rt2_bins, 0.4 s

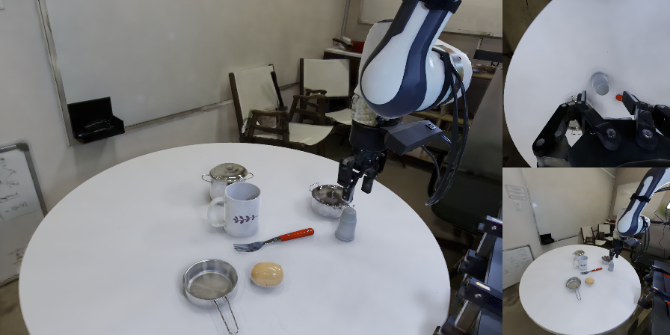R 444 -99 115, -1 0 -100, 23 97 0, 65. Camera 250 538 489, 53 -71 -46, -78 -62 5

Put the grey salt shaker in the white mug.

0 128 128 126 128 128 128 67
